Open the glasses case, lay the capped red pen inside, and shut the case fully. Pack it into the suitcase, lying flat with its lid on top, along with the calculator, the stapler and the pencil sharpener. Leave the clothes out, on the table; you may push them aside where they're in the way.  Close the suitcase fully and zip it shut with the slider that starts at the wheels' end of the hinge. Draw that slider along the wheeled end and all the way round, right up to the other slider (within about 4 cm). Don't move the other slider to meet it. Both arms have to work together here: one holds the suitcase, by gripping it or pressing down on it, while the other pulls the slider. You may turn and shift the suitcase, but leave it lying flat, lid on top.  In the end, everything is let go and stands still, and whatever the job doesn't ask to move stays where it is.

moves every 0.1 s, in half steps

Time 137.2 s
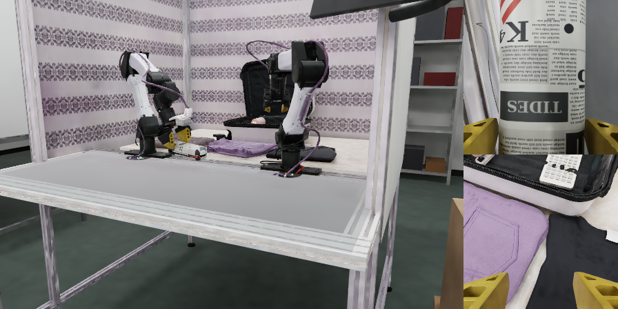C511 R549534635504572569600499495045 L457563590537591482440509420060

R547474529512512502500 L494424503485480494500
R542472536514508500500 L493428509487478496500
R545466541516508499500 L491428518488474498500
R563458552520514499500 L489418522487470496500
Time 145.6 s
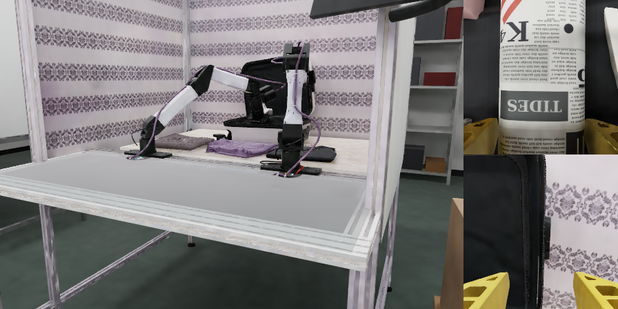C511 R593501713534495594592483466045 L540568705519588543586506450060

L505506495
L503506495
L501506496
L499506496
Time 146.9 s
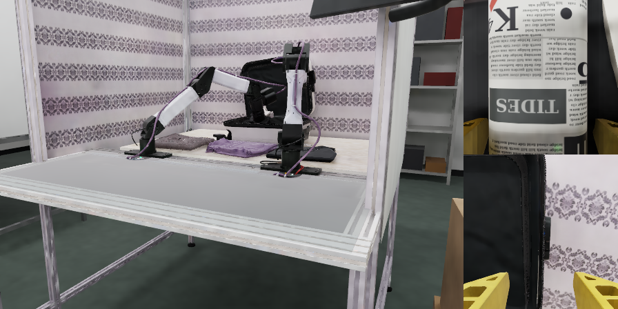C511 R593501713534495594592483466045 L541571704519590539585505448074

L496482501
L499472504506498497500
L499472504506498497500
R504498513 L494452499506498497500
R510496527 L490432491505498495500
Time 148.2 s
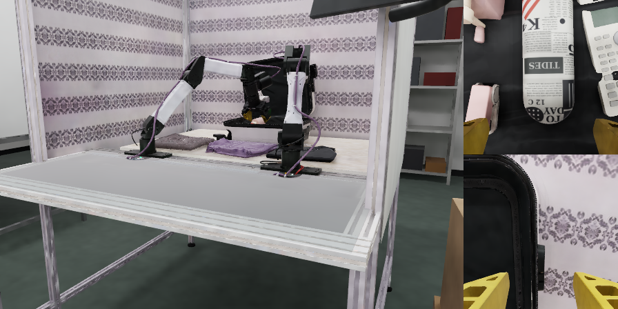C511 R596492720535489593592484464045 L536552699522589540585503447074

R513554542488498502500 L462370502513504480500
R513558540486498502500 L455374511513508478500
R509556541486498502500 L455382524514510475500
R507556541488498502500 L451394536514512473500
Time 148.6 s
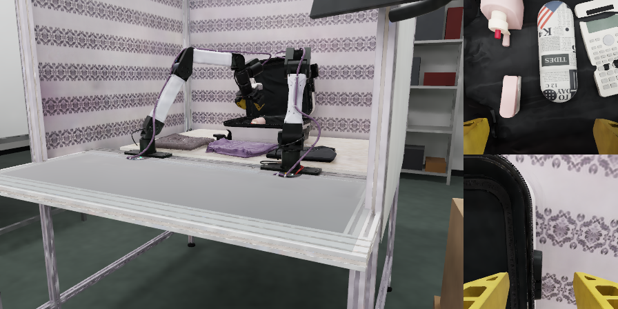C511 R598492724536489593591484463045 L527537699528586543583501444074

R505558542488496502500 L454400542515514469500
R507560541488496502500 L458398537519516466500
R507562541486496502500 L461394533522520462500
R507560539486498502500 L462390529526522461500
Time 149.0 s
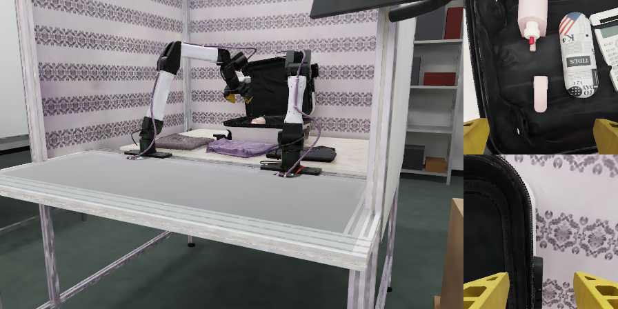C511 R600491727536489593591484463045 L515529704536582544580497440074

R507558539488496502500 L460388525530522461500
R507560539488496502500 L457390523534522462500
R507562541488496502500 L456392517536522462500
R507564543486496502500 L457392519542524461500
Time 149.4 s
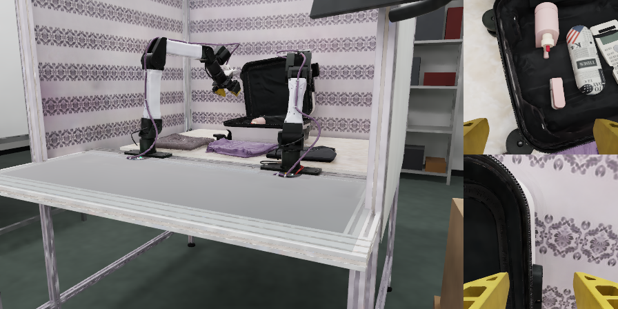C511 R601491730536488593591484463045 L504522706545575548576495435074

R507564545486496502500 L457390521546524460500
R507564541486496502500 L471396521542522463500
R503566532486496502500 L484388537540524461500
R500568526486496502500 L494382552538526457500
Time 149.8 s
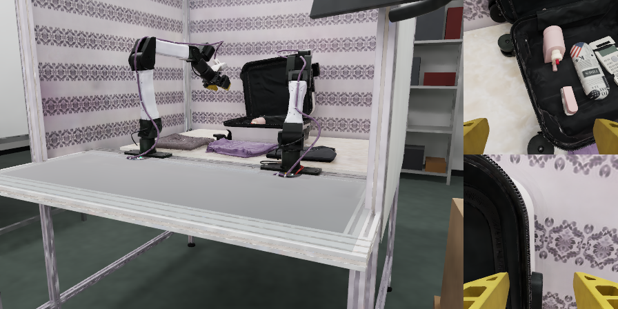C511 R602490734536489593591484463045 L494515709556564553571496430074

R500568522486496502500 L497390553536524458500
R498564523488496502500 L501390555534526458500
R498564523488496502500 L507388554532528460500
R498562523488496502500 L506384562532530458500
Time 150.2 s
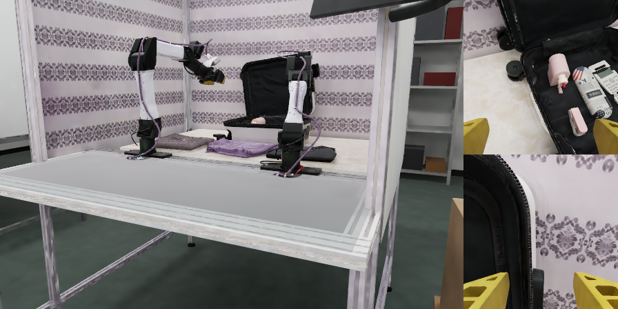C511 R602493734536490593592483463045 L489507720568550553565491425074

R499556518490498502500 L499382569534530462500
R498538512492498501500 L493382568537530464500
R499512504 L489386559537530466500
R498494498 L498398537536526472500
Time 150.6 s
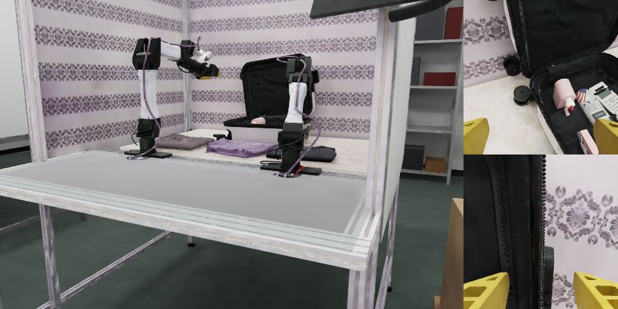C511 R602500737535496594592483465045 L484499731577537552559487420074

R498490498 L498406527535526476500
R498492498 L495414519533524480500
R500492498 L490416524534520482500
R500492498 L489422522532518485500
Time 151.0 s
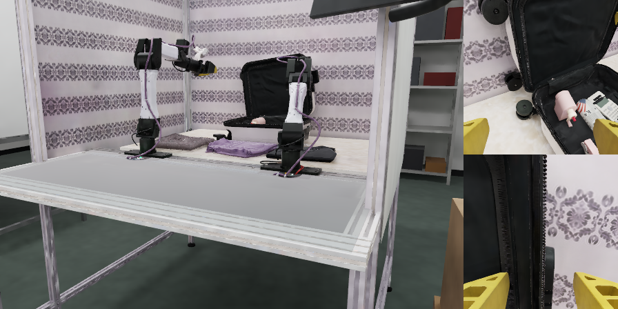C511 R602500737535496594592483465045 L482495735582529549554488416074

R500492498 L494428515528516485500
R498492498 L496432513526516488500
R498492498 L496436511526514488500
R500492498 L496438513527512490500
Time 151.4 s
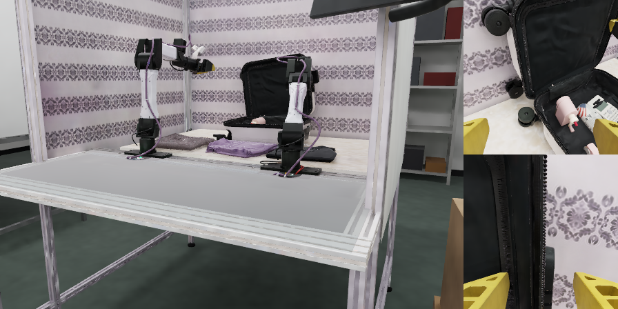C511 R602500737535496594592482465045 L479492737585524546550490414074

R500492498 L494440513527512490500
R500492498 L494440513525512490500
R500492498 L498444511525510492500
R498492498 L501446506523510492500
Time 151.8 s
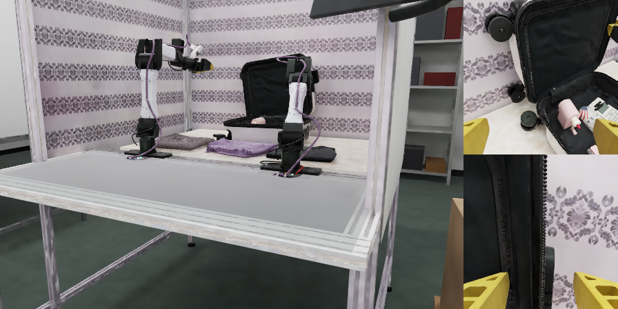C511 R602500737535496594592482465045 L478490739586522546548491413074

R500492498 L504450501521508494500
R500492498 L505452503521508494500
R500494498 L503452504519506495500
R500494498 L503454504519506495500
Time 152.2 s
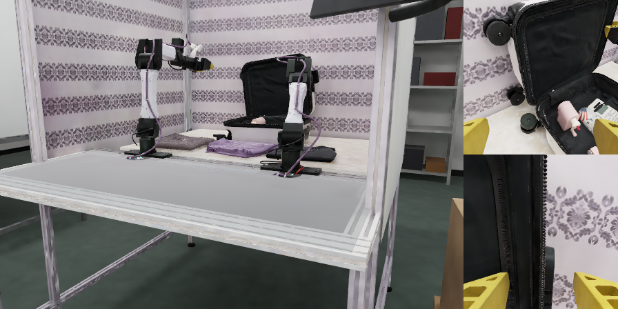C511 R602500737535496594592482465045 L478489739587521545547492412074

R500494498 L503460504517504495500
R500494498 L502472502513504496500
R500494498 L502486502508502497500
R500494498 L500496502
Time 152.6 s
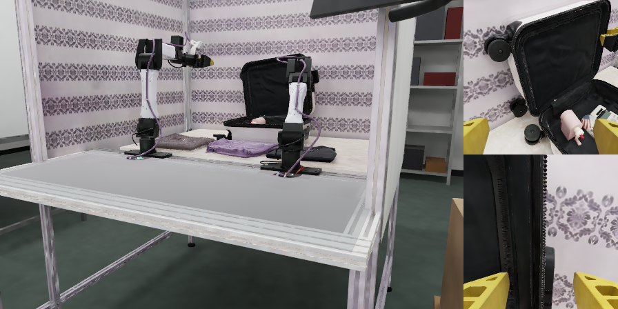C511 R602500737535496594592482465045 L478484739589515544545498411074

R500494498
R500494498 L498504502
R500494498 L498506502
R500494498 L498506500
R500494498 L500506500
R500494498 L500506500
R500494498 L500506500
R500496498 L500506500
R500496498 L500506500
L500506500
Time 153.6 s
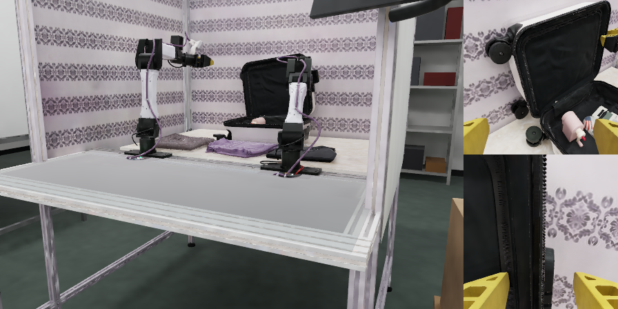C511 R602500737535495594592482465045 L478483739589514544545499411074

L500506500
R500498498500500500460 L500504500
R500498498500500500460 L500504500
R500498500500500500477 L500504500
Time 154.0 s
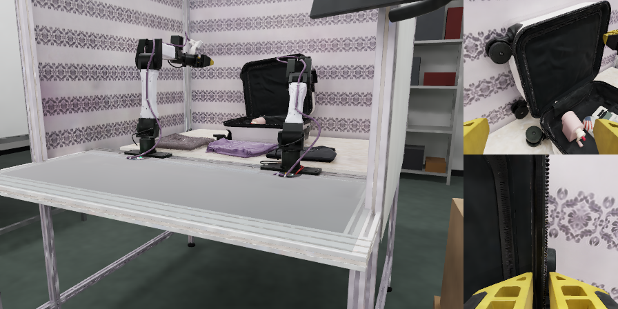C511 R602500737534495594592483466009 L478483739589514544545499411074

R500498498500500500492 L500504500
R500498498500500500492 L500504500
R500498498500502500492 L500504500
L500504500
L500504500
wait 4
R501498492504500499492
R497498484506500497492
R491500473510500496492
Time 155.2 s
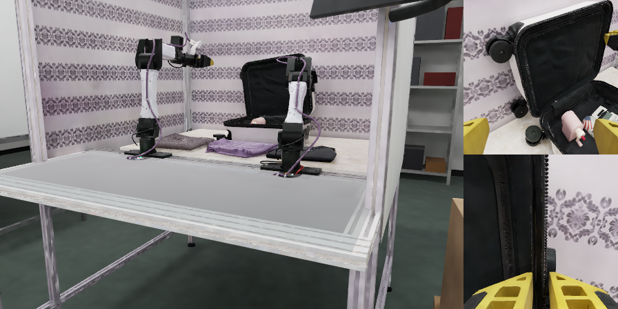C511 R601500735534493594592483465009 L478484739589514544545498411074

R486500466513498494492
R481504457519498493492
R477508449523496490492
R472514442526496488492
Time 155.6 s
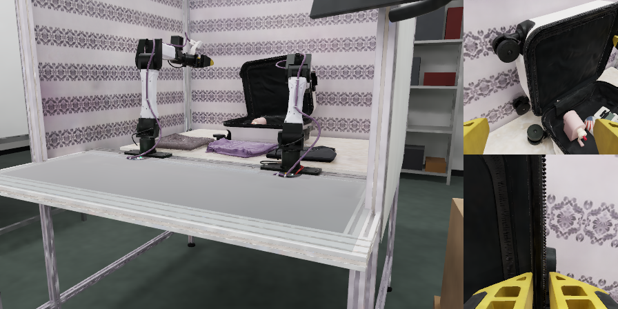C511 R600500726535482592591484462009 L478484739589514544545498411074

R472518440526496488492
R472524442526496488492
R473530450525494490492
R477530461519494491492
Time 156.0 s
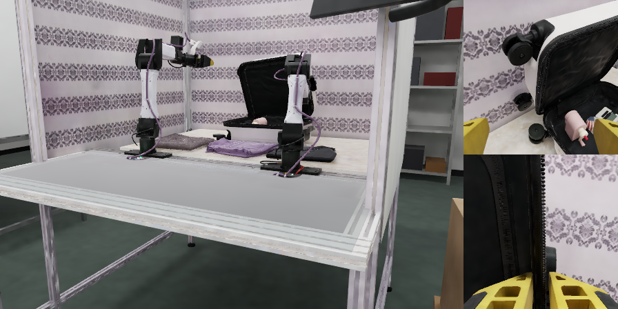C511 R596501716534467588590484460009 L478484739589514544545498411074

R481530471515494493492
R484532478512494496492
R485532482508494497492
R488532488508494497492
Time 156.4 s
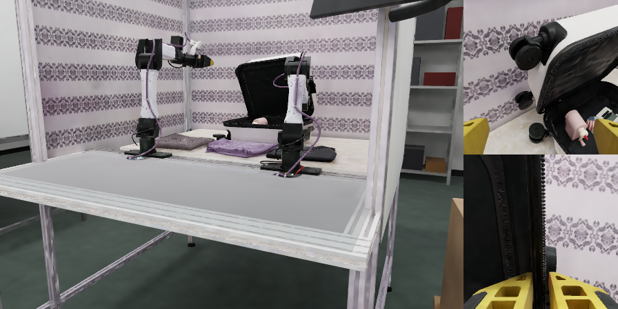C511 R595502711532460586590484459009 L478484739589515544545498411074

R489530494504494499492
R489530496504492499492
R489532496504492499492
R487536496506492499492
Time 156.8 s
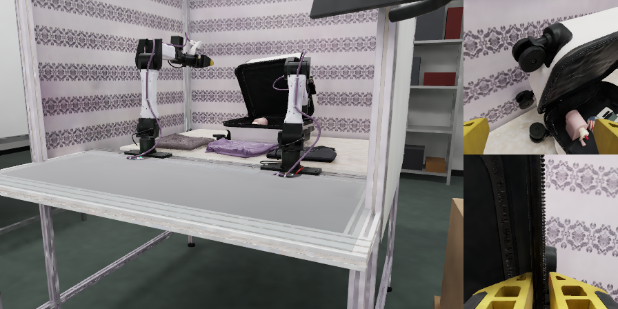C511 R594503709532457584589484458009 L478484739589515544545498411074

R485536496506492499492
R488534502504492499492
R491532506502492500492
R491532508502492502492
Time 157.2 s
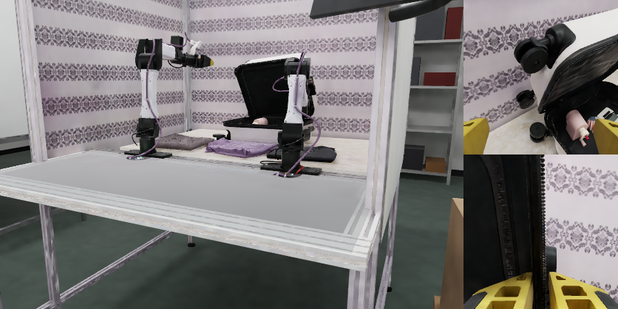C511 R594503708532455584589484457009 L478484739589515544545498411074

R489532508502490502492
R491532508502490502492
R491532510502492502492
R489530510500490502492
R492528511498492502492
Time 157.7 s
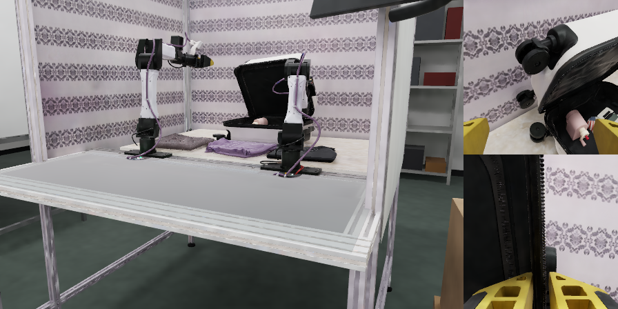C511 R593504707531452582589484457009 L478484739589515544545498411074

R494526513494492503492
R494526515492492503492
R494526515492492503492
R495524517490492504492
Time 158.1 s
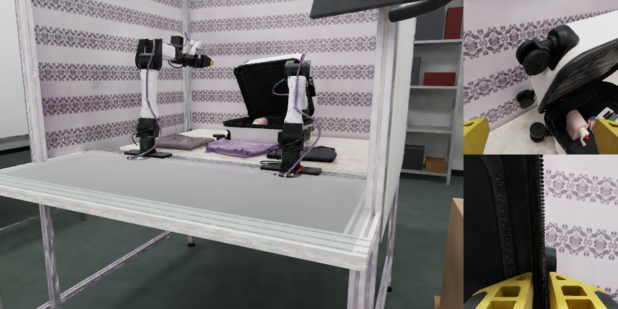C511 R593504706531450581589485457009 L478484739589515544545498411074

R493524517490492504492
R495524517490494504492
R497522517490494504492
R498522514490494504492
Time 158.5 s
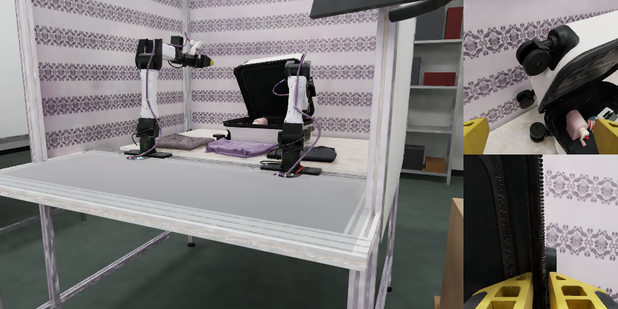C511 R593504706530450581589485458009 L478484739589515544545498411074

R498522514490496504492
R496520513492496503492
R498518511492496503492
R496518511492498503492
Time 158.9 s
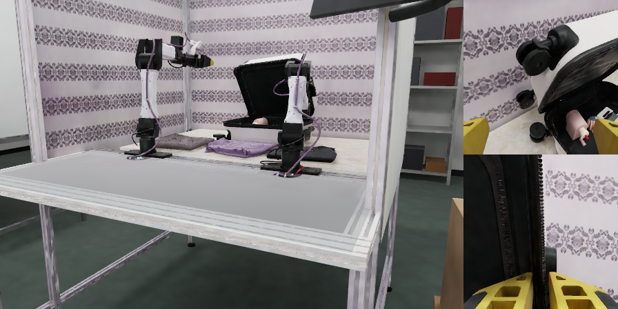C511 R593504707529450582590485459009 L478484739589515544545498411074

R495518509492498503492
R495518509492498503492
R495518509492498503492
R497518507492498503492
R497518507492498503492
R497518507492498503492
R497518507492498503492
R497518507492498503492
R497518507492498503492
R497518507492498503492
R497518507492498503492 L507500505487498494495
R497518507492498503492 L512500512473494486495
R497516507492498503492 L517498519462492480500
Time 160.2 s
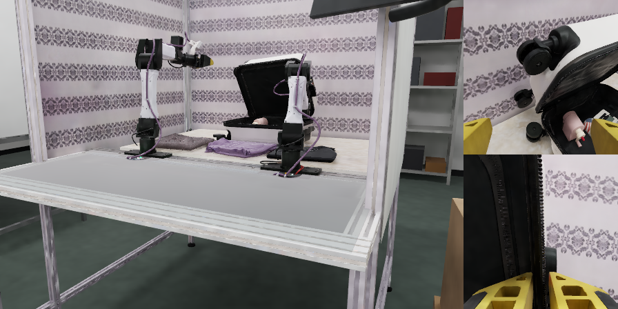C511 R593504707529450582590485459009 L478484739588515544546493411070

R497518507492498503492 L520498525456490477500
R497518507492498503492 L527492526455490475500
R497518507492498503492 L528482524457490473500
R497518507492498503492 L528476522459488470500
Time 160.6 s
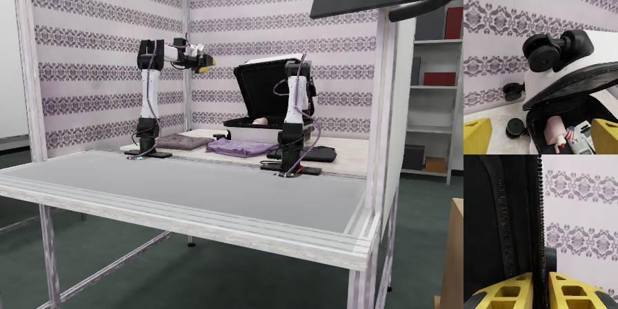C511 R593504707529450582590485459009 L481487743587517546549465420070

R497518507492498503492 L528476522459488470500
R497518507492498503492 L528476524461488470500
R497518507492498503492 L529474526463490470500
R497518507492498503492 L529472526462490468500
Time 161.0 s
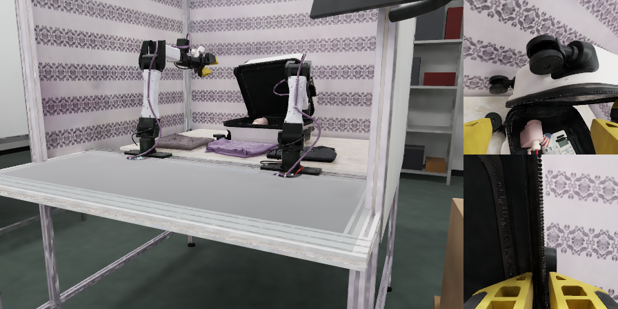C511 R593504707529450582590485459009 L484488746586518548548440436070

R497518507492498503492 L531468525464490467500
R497518507492498503492 L530464523466490467500
R497518507492500503492 L532462523468490467500
R497518507492498503492 L530462523468488467500
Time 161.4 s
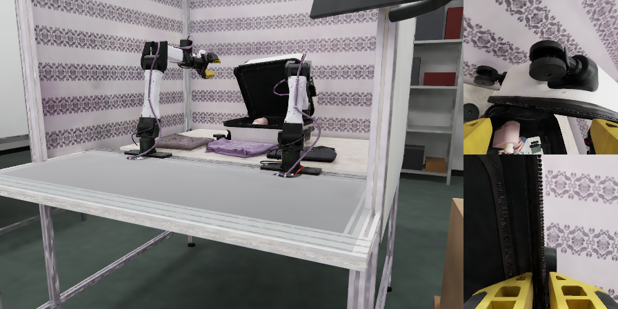C511 R593504707529450582590485459009 L488488748585518549542421455070

R497518507492500503492 L533462525468488467500
R497518507492500503492 L533464525468488465500
R497518507492500503492 L532464523470490464500
R497518507492500503492 L530464523470490464500
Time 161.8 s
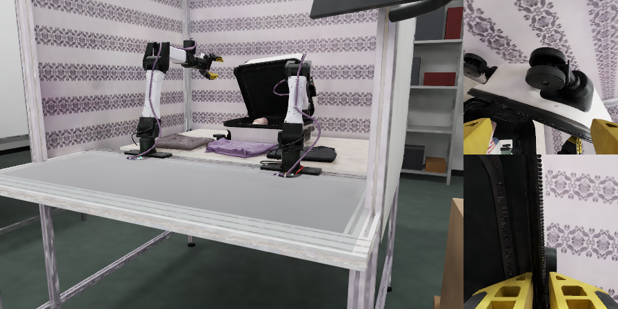C511 R593504707529450582590485459009 L491489751584518550533408477070

R497518507492500503492 L530462523470490464500
R497518507492500503492 L532460523470490464500
R497518507492500503492 L534460521471490462500
R497518507492500503492 L543462525471490462500
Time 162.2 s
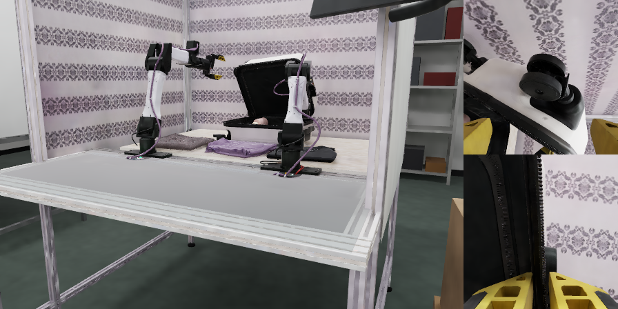C511 R593504707529450582590485459009 L495489753584517552520402499070

R497518507492500503492 L548464531471490462500
R497518507492500503492 L555464538481492471500
R497518507492500503492 L557466539492496479500
R497518507492500503492 L557468539502496486500
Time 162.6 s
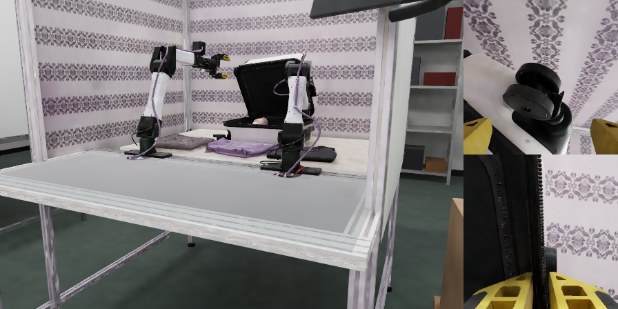C511 R593504707529450582590485459009 L503487758584514553509401513070

R497518507492500501492 L556476535505498491500
R497518507492500501492 L552484532505498493500
R497518507492500503492 L547490529
R497518507492500503492 L538494524
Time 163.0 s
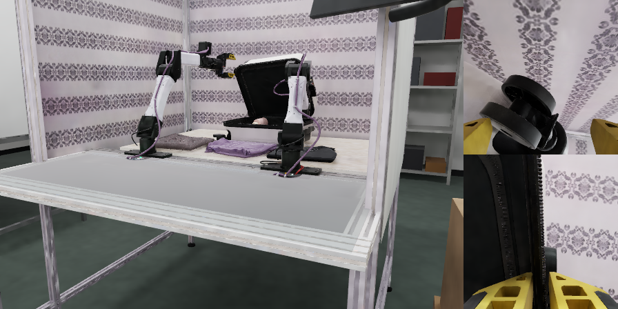C511 R593504707529450582590485459009 L510487763583512554506401512070

R497518507492500501492 L527492516
R497518507492500501492 L526490510
R497518507492500501492 L526488508
R497518507492500501492 L528488512
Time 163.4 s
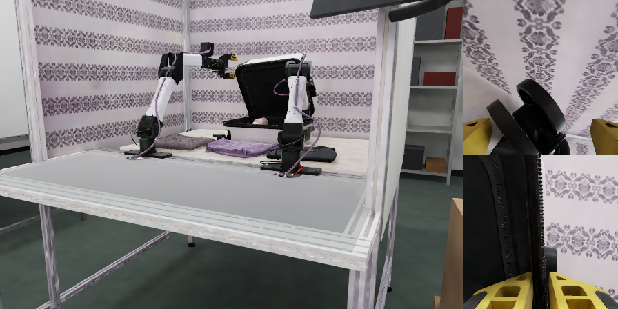C511 R593504707529450582590485459009 L512487766583512554506401513070

R497518507492500501492 L530488509
R497518507492500501492 L530488509
R497518507492500501492 L530490507
R497518507492500501492 L525490506
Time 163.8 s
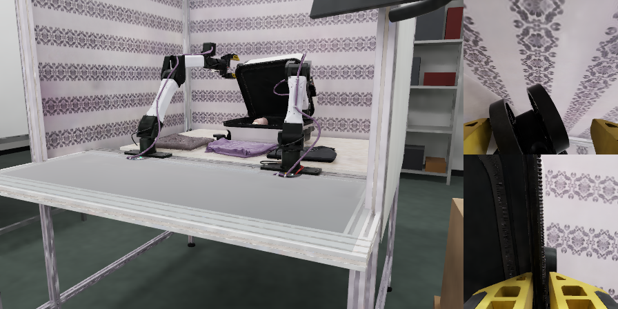C511 R593504707529450582590485459009 L514487767583512555506401512070

R497516507492500501492 L520490501
R497518507492500501492 L516490499
R497518507492500501492 L512490500
R497518507492500501492 L512488500
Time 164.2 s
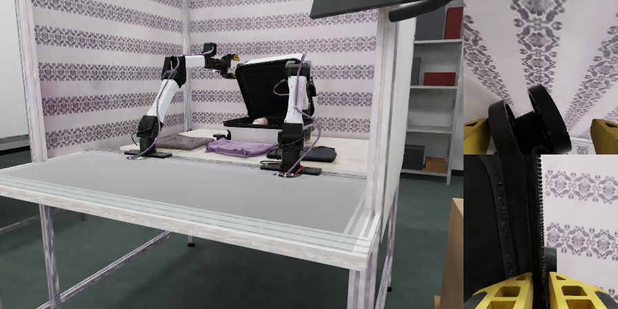C511 R593504707529450582590485459009 L515487767583512554506401513070

R497518507492500501492 L512488500
R497518507492500501492 L512490500
R497518507492500501492 L510492498
R497518507492500501492 L506492497
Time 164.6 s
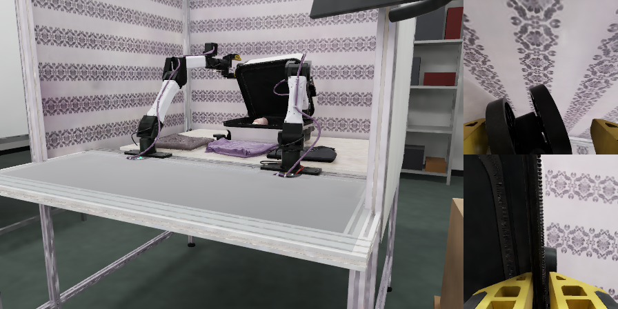C511 R593504707529450582590485459009 L517487767583511554506401512070

R497518507492500501492 L502492500
R497518507492500501492 L498492500
R497518507492500501492 L498492500
R497518507492500501492 L498492500
R497518507492500501492 L498492500
R497518507492500501492 L498492500
R497518507492500501492 L498492500
R497518507492500501492 L498492500
R497518507492500501492 L498494500
R497518507492500501492 L498494500
R497518507492500501492 L500494500
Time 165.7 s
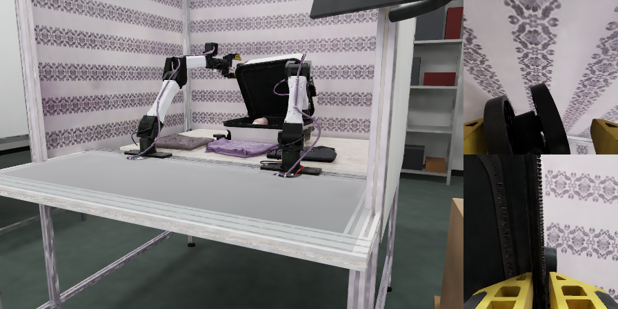C511 R593504707529450582590485459009 L517487767583511554505401511070

R497518507492500501492
R497518507492500501492
R497518507492500501492 L498498500500500500460
R497518507492500501492 L498498500500500500460
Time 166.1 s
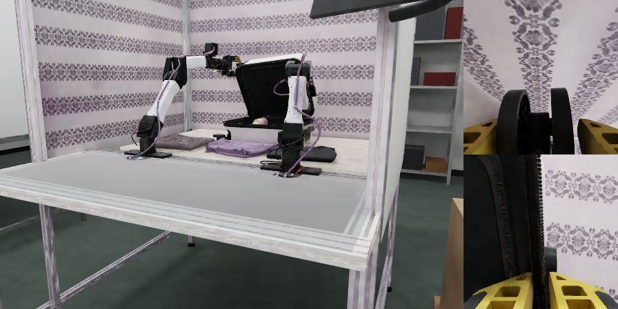C511 R593504707529450582590485459009 L517487768583511554506401512048

R497516507492500501492 L498496500500500500460
R497516505494500501492 L500490498502500500460
R497518505494500501492 L500490498502500500460
R497518505494500501492 L498490498502500500460
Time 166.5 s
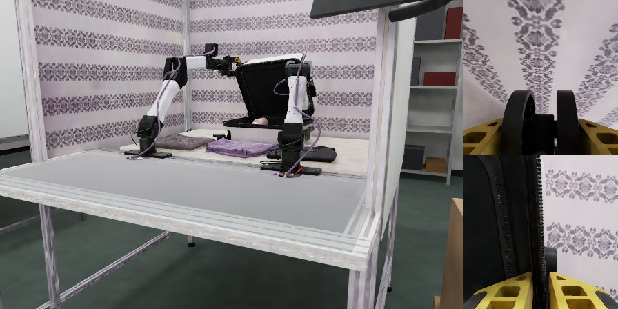C511 R593504707529450582590485460009 L517488768583511554505401512045

R497516505494500501492 L498490498
R497516505494500501492 L500490498
R497516505494500501492 L498492498
R497516505494500501492 L498492498
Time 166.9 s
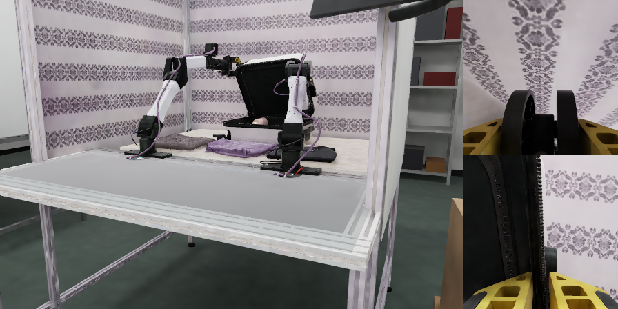C511 R593504707529450582590485460009 L517488768583512554506401513045

R497516505494500501492 L498492498
R497518505494500501492 L500492498
R497516505494500501492 L500492498
R497516505494500501492 L498492498
R497518505494502501492 L500492498
R497516505494500501492 L500492498
R499516504494500501492 L500492498
R497516505494500501492 L500492498
R497516505494500501492 L500492498
R495518497493498507540 L500492498
R492522489492496513540 L500492498
R493510473493498521529 L500492498
R503452445514504524500 L500492498
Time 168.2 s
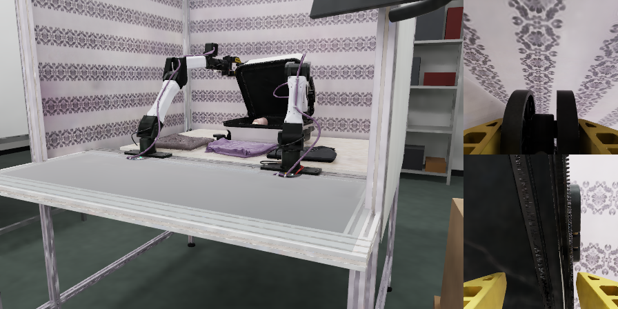C511 R591517710527467590595493469049 L517488768583512554506401513045

R499424435519504529500 L500494498
R511370433535512515500 L500492498
R528324439550522496500 L500494498
R538314445556526483500 L500494498
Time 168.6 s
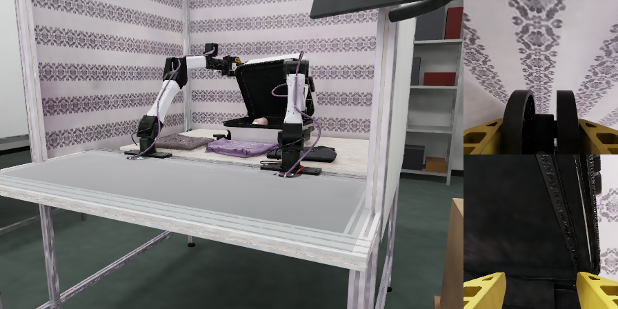C511 R586529709524488596597511478050 L517488768583512554506401513045

R538328447553528477500 L500494498
R538332447551528475500 L500494498
R538330447552528473500 L500494498
R536336447550528473500 L500494498
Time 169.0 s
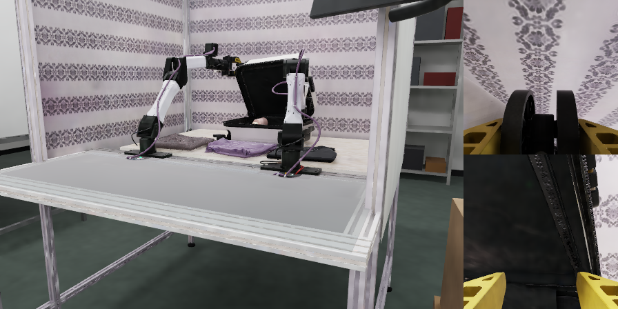C511 R586525708524485596597513478050 L517488768583512554506401513045

R531354452546526474500 L500494498
R524380447539520493500 L500494498
R524412439531512513500 L500494498
R523438431521504529500 L500494498
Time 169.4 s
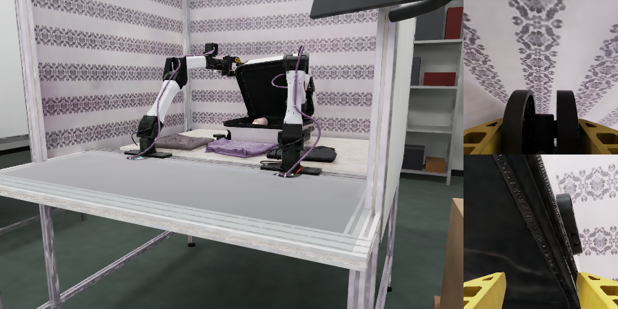C511 R588513702529476593596515474050 L517488768583512554506401513045

R538458423514500534500 L500494498
R554476420506498534500 L500494500
R562488421501496532500 L500494498
R540492447504494522500 L500494498
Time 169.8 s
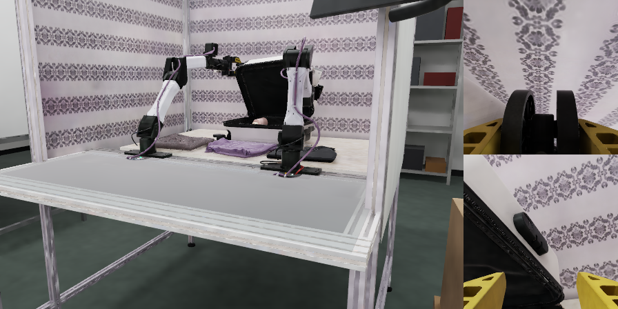C511 R597509689535483592591531471050 L517488768583512554506401513045

R525498455500490526500 L494496491
R519504454495486533500 L491498481
R513508455490486540500 L481504459
R517502457493492544500 L470510438
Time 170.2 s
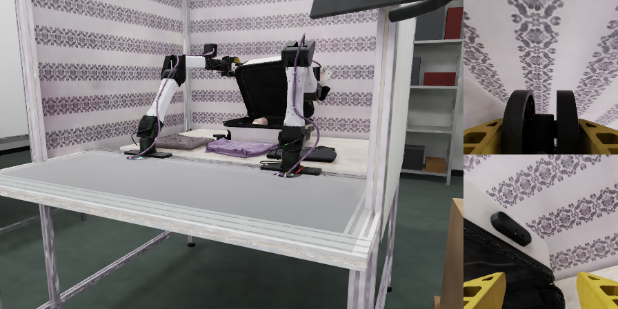C511 R602511682535495594584546471050 L515488765583510555505401511045

R502508475493492544500 L463518423
R496522487489492544500 L462522419
R497520494492494536500 L471520434
R499506494495498531500 L471524436
